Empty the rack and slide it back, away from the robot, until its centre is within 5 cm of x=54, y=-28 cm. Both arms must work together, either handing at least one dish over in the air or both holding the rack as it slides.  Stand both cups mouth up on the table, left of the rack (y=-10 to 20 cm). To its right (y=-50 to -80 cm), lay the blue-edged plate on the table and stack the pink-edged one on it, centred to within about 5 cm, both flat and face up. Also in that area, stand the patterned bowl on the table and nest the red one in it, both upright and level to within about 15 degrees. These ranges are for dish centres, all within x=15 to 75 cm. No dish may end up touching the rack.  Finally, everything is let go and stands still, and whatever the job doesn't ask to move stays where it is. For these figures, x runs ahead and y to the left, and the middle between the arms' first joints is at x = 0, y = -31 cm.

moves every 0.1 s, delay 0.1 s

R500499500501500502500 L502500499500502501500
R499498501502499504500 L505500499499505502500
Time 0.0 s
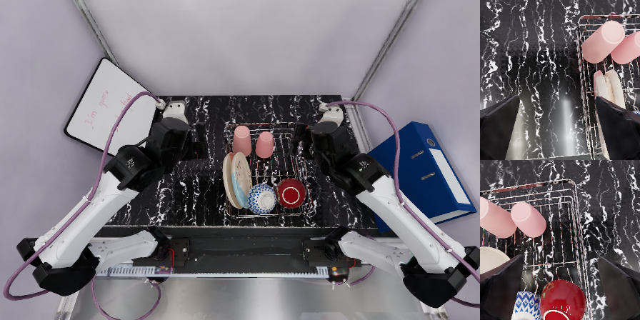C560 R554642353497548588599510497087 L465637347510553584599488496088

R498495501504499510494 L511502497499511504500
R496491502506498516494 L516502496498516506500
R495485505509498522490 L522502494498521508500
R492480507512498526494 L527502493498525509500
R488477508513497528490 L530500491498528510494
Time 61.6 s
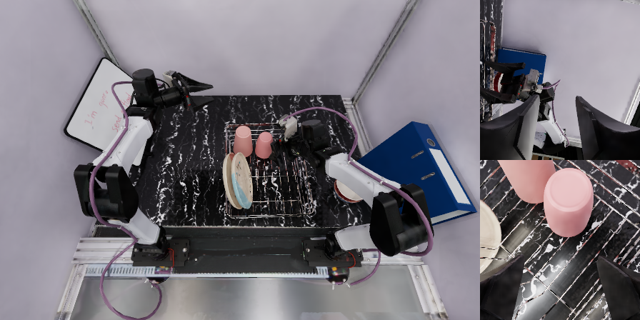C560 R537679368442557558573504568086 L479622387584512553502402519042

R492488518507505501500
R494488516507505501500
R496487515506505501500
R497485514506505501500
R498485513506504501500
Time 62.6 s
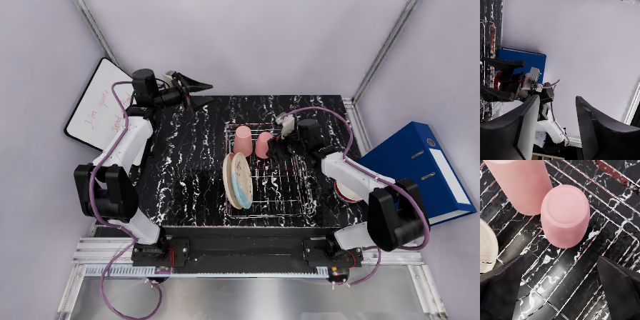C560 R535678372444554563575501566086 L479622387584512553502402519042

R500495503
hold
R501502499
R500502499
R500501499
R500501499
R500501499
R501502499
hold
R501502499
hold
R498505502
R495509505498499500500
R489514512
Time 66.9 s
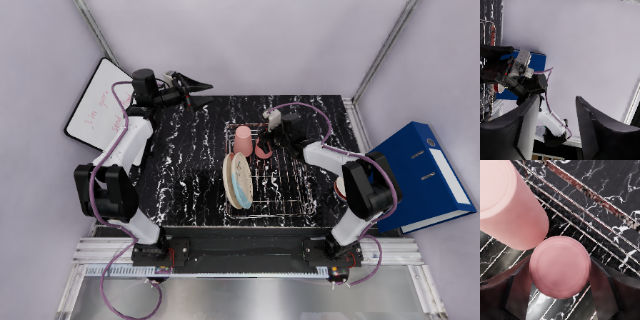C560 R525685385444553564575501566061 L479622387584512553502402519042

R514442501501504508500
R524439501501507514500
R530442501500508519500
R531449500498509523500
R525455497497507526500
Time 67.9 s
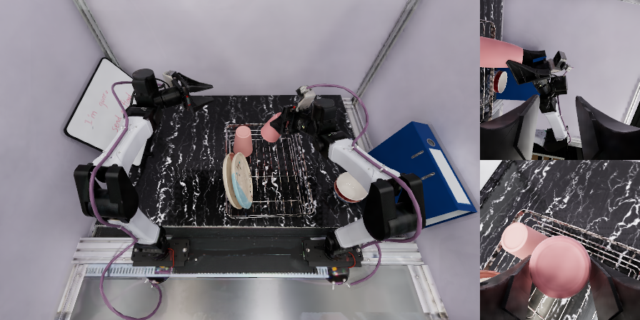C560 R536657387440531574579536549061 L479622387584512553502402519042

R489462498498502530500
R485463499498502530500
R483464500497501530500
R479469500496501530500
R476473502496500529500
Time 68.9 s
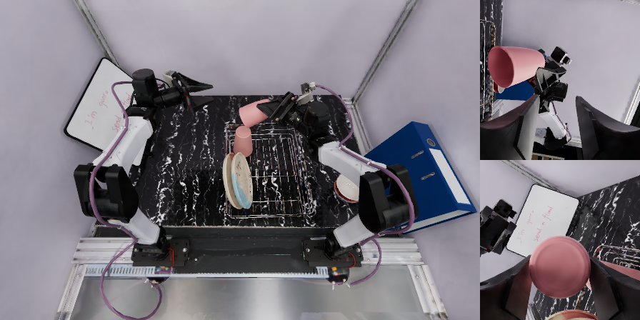C560 R520640388433498575540584538061 L479622387584512553502402519042

R481482506495503526500
R487483506496503522500
R491484506497504519500
R494485506498504517500
R495485505499504515500
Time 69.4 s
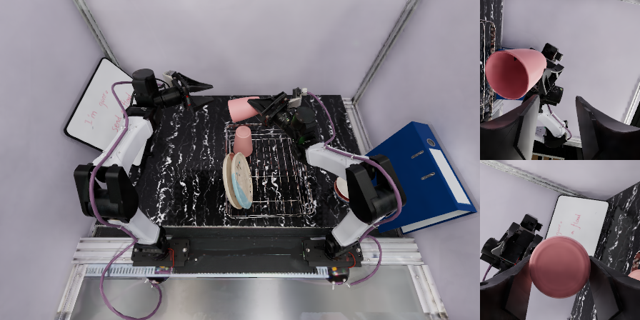C560 R511637389436488576517594529061 L479622387584512553502402519042

R495486505499503513500
R497488505500502511500
R497488505500502510500
R496487505500503510500
R496487504501502509500
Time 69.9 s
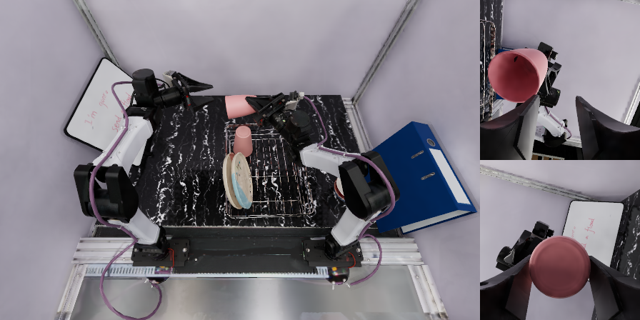C560 R509636390439483578506597525061 L479622387584512553502402519042

R497486503502502507500
R500486504503502506500
R502486504503502504500
R502487504503502503500
R501488503503502502500
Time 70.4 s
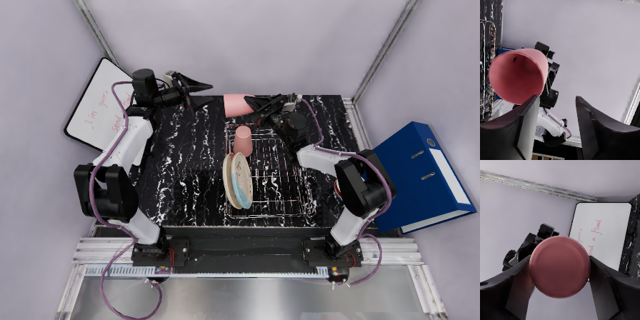C560 R507636390441481578500597524061 L479622387584512553502402519042

R501488503503502502500
R501489503503501502500
R501493502
R500498501
hold
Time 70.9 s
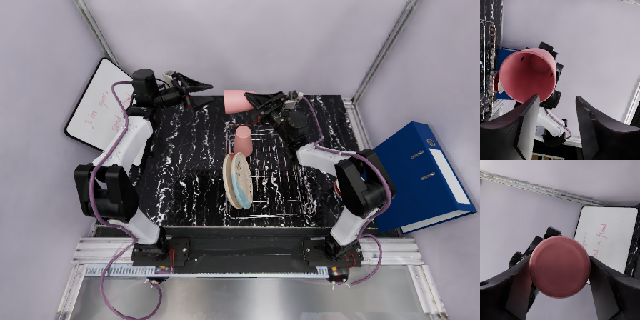C560 R507632391442477578498596527061 L479622387584512553502402519042

R501502500
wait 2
L506502500500501499500
L511505500
L521506502500502499500
L527507503
L525506504
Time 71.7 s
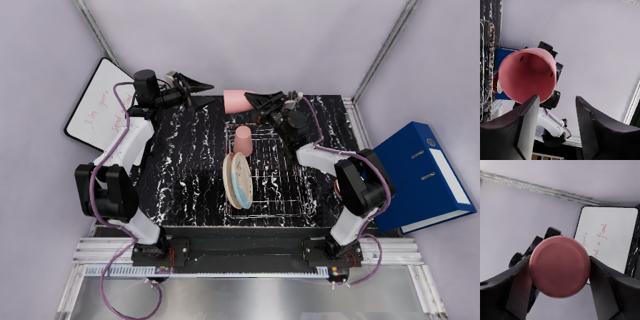C560 R507632391442477578498596527061 L481622387585511552501402519042

L522508508
L517509512
L517509514
L517508513
L513505512
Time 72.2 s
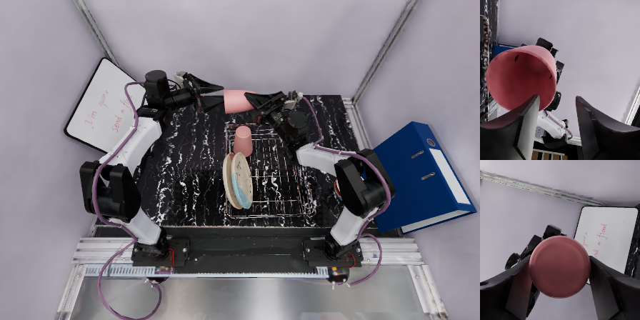C560 R507632391442477578498596527061 L488623386586511550501402519042

L511502512
L511499512
L513498512
L514498511502499500500
L511499511
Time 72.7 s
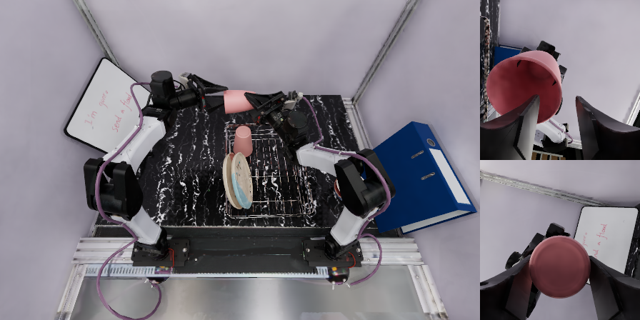C560 R507632391442477578498596527061 L491625387585512551502402520042

L508499511502498500500
L506498511
L505498510
L506498509501499500460
L506498508501499500460
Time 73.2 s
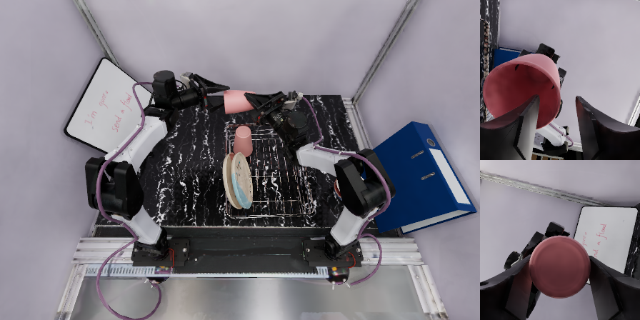C560 R507633391442477578499596527061 L492625388585512552502402520036

L506498508501499500471
L505498506
L504498503
R497502499 L502498502
R496502498 L501499501
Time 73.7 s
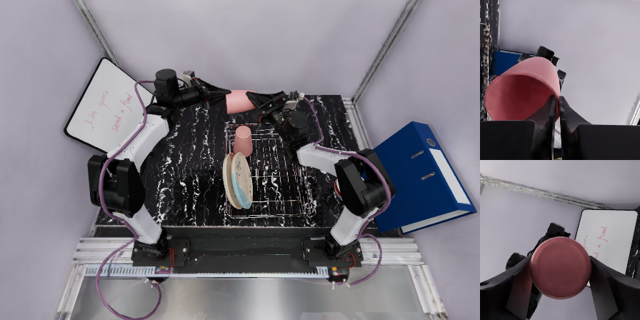C560 R509632392444477580498596526061 L493625390585512552502402519004

R496502498 L501499501
R496501498
R496501498
R496501498
R496501498
R497501498
R497501498
R497501498
R496501498
R497501498
R497501498
R497501498
R497501498500499498526
R497501498500499498526
R499500499499500500521
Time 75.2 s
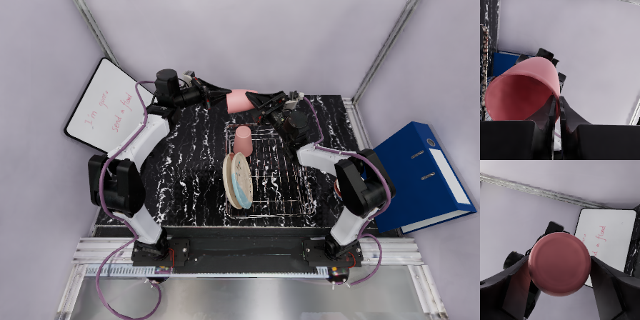C560 R507633391441478578500596527075 L494625391584512554501402520004

R509495507499504503500 L497500498502502501497
R515493511499507505500 L496501498502502501497
R514492510499506505500 L496501498502502501497
R512493508499505505500 L498501497502502501497
R513494504500505504500 L493501497502502501497
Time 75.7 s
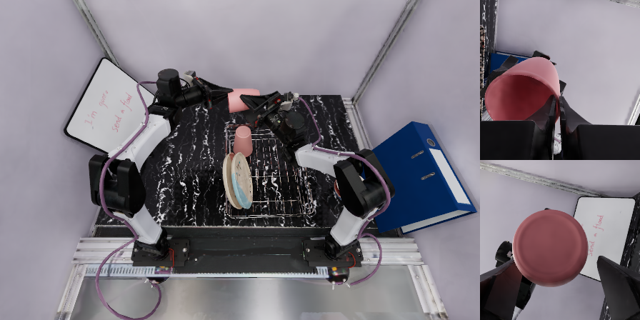C560 R505635389438480576501597526085 L494624391583511554500402521004

R512496498500504503500 L489502497
R512500489502501500500 L479505496501501503497
R513505481502499497500 L472508493500500505497
R511510482504497491500 L468517487500500510497
R506513484506495485500 L467524479498500515497
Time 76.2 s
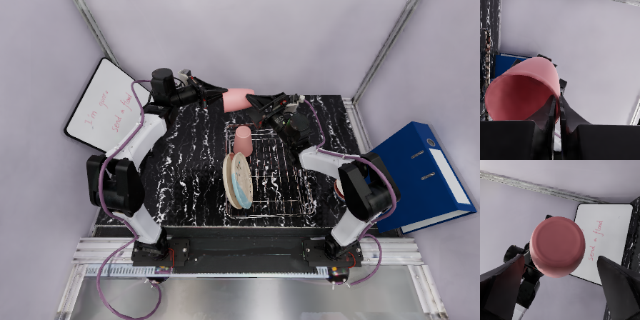C560 R510634388442480579501597525085 L489625392583512554503402518004

R499516488508493479500 L469530471498500521497
R494524489507491474500 L470535465497500525497
R492531491506490471500 L470540464496500527497
R492532492506490470500 L468545467495499528497
R492529493507489471500 L466546470494498529497
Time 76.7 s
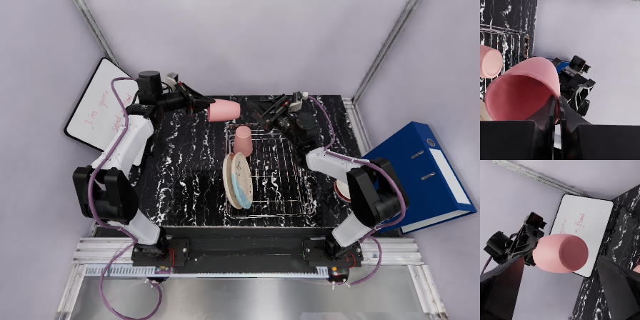C560 R512638385435487575520592533085 L478632385578530556525404516004

R493524493509488471500 L465545470494498530497
R493521492510488472500 L465542470495498530497
R494521492510488472500 L464537469496499530497
R495522491509487472500 L463534469496500530497
R496523491509487471500 L462533469496500530497
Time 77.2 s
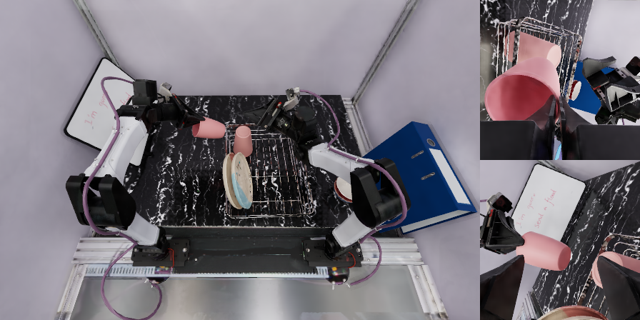C560 R510646384426503567543579544085 L468646378563555555554418520004

R497524492509487471500 L461534470495500530497
R498526491509486471500 L460533469494501530497
R498526491509486471500 L458533469493501530497
R497527491509486471500 L457534467492501531497
R497528490508486471500 L457533467492501531497
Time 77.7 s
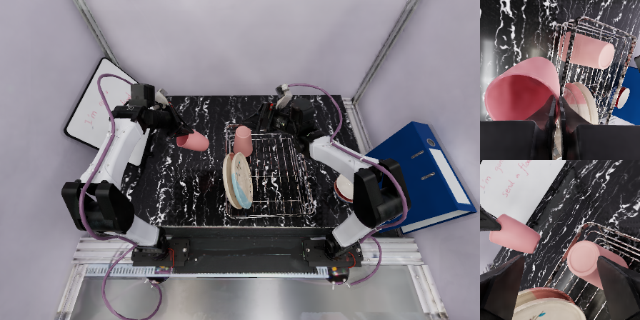C560 R511652383422520560559557557085 L456656372543573553577440520004

R497530490507485472500 L457533466491501531497
R497532490506485472500 L456534464490502531497
R495534490506485472500 L456535463488502531497
R495537490505486471500 L457536461487502531497
R497538491505487471500 L457536460487502531497
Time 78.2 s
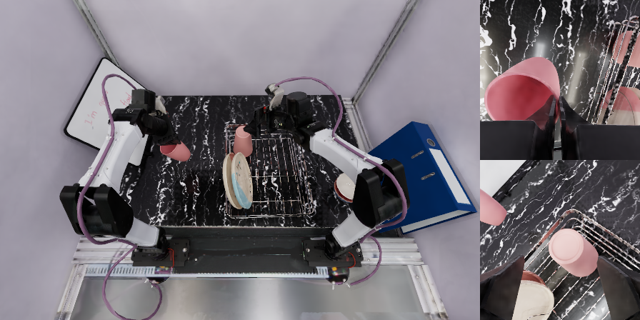C560 R512656382424536553564530571085 L443665367517585549593469521004

R500537492504487472500 L461540461487502528497
R501534494504488473500 L465542462488502525497
R501529495503489477500 L475543470490502519497
R500526494502491481500 L482541480494501513497
R499522494500493486500 L489531489498501509497
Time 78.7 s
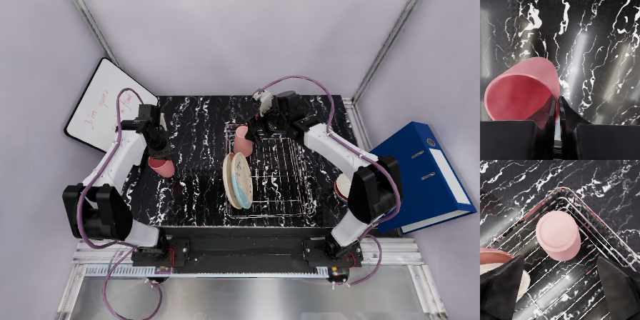C560 R513663380431553549561506579085 L432679358496592538598496521004

R498519495499494491500 L493524495500501506497
R496515497498496494500 L495516496500500505497
R494514497498496496500 L496513494500500504497
R493513498498497497500 L496511491498500504497
R493512498498496498500 L496511488497500504497
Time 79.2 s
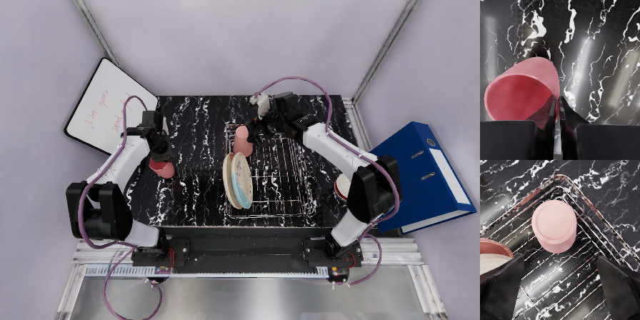C560 R514665380434557548559500581086 L431684360493590542598498520004

R493511497497497498500 L496509487496500504497
R496507498498498499500 L496509486495500504497
R497501498 L496510484495500504524
R498497499 L496510484495500504524
R499497499 L496510484494500504521
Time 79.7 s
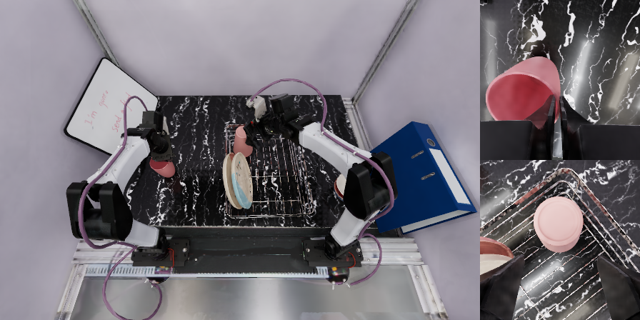C560 R513669379434560545557500582086 L431685360493590543598498520015

R499497499 L497508485495500504500
R499498499 L497505488496500503500
R499498499 L498503490497500502500
R499498499 L498501492
R499498499 L499494495
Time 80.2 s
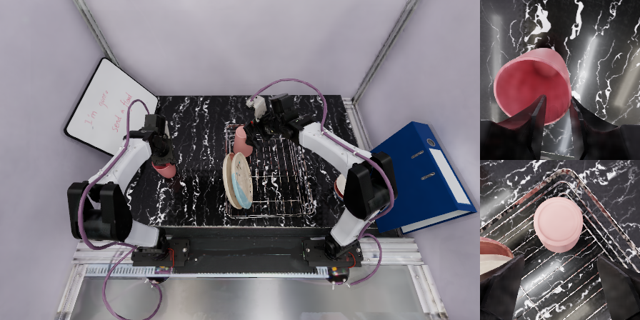C560 R513668379434560545557500582086 L430687357490591540598502520026

R499498499 L500489497
R499498499 L501479498
L502471501
L502465505
L502469506503500499500
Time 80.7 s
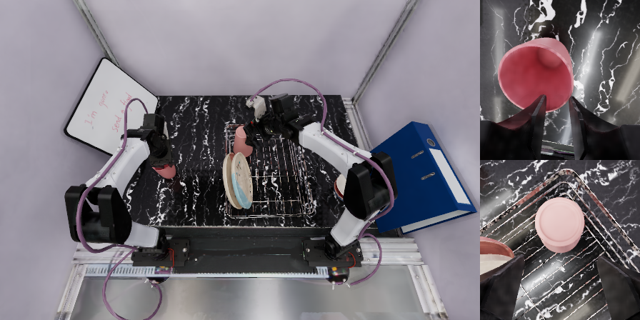C560 R512668379434560545556501583086 L430683354489592537598504520026

L502475504
L502479502
L502480503
L502480505
L503481506503500499500
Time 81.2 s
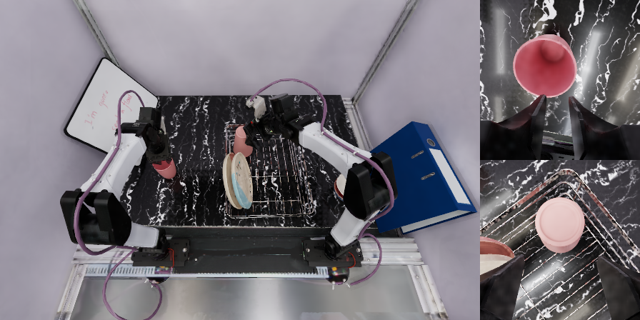C560 R512668379434560545556501583086 L430677354489592537598504520026

L503481506503500499500
L503483506503500498500
L502484507503499498500
L502484507503499498500
L502486507504499498500
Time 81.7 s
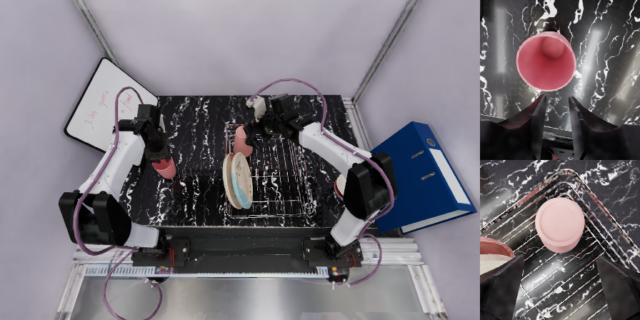C560 R512668379434560545556501583086 L430674353489593536598504520026

L502488508504499498500
L502490507504499498500
L502490508503499498500
L502490508503499498500
L502491508503499498500
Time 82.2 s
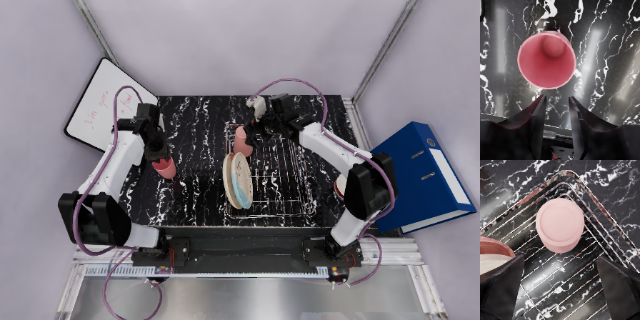C560 R512668379434560545556500583086 L430673353489592536598504520026

L502492508503499498500
L502497505
L502499503
L502501502
L502501502
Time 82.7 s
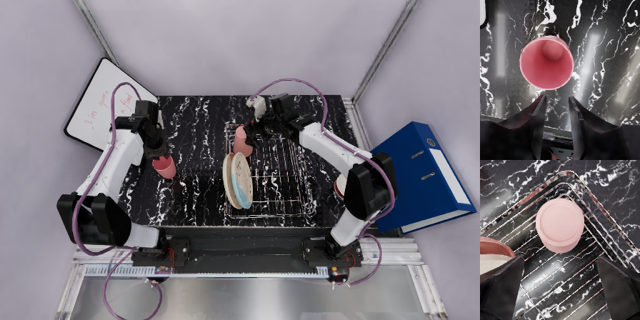C560 R512668379434560545556500583086 L430670355489591539598503520026

L502502501
L501502501
L501502501
L500502501
hold
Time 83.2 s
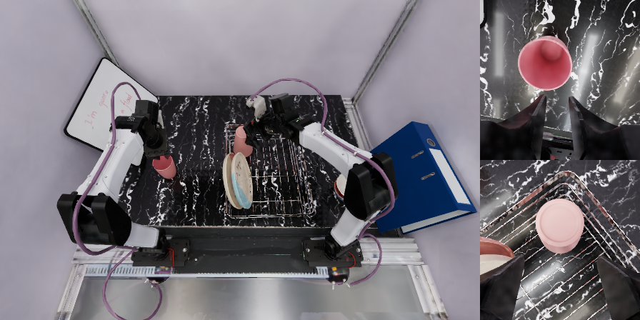C560 R512668379434560545556500583086 L430670355490592539598502521026

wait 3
R497506501
R494511503499499499500
R487519506
R482527511
R478532516
